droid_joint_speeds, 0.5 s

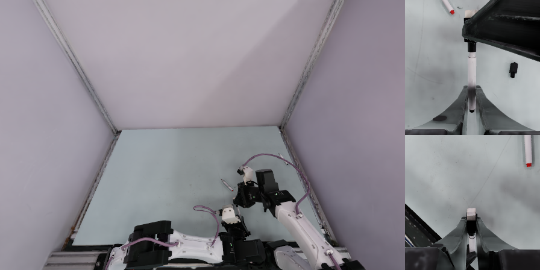R joints 10 60 35 -30 -33 -4, 212 -182 106, 40 62 -68, 50 -77 -40, 11. L joints -89 127 88 -19 -65 -86, 148 -191 73, 91 -20 -35, -1 -88 47, 8. Camera -86 -54 864, 68 2 -74, -1 -100 -3

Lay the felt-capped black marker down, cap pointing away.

[-0.01, -0.01, -0.03, -0.05, -0.01, -0.03, 1.00, 0.01, 0.00, 0.02, -0.03, -0.04, -0.02, 1.00]
